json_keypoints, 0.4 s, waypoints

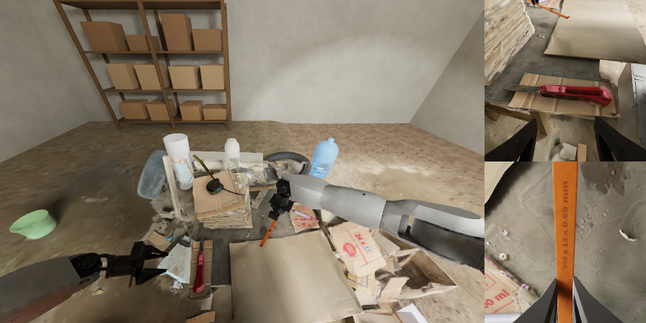R 636 -124 50, -1 0 -100, 56 83 0, 14. L 386 342 115, 24 -87 -43, -96 -26 0, 52. Base. Camera 153 61 727, 81 0 -58, 1 -100 0
{"right": {"points": [637.4, -124.4, 169.9, 626.9, -138.4, 49.9, 645.8, -110.3, 49.8]}, "left": {"points": [357.2, 446.8, 165.7, 351.2, 332.6, 114.6, 420.2, 351.4, 114.4]}, "base": [0.0, 0.0, 0.000]}

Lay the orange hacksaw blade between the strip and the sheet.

{"right": {"points": [482.8, -109.8, 177.3, 481.1, -120.0, 57.4, 485.3, -100.5, 57.3]}, "left": {"points": [357.3, 446.7, 165.6, 350.5, 332.3, 114.6, 421.0, 351.5, 114.6]}}
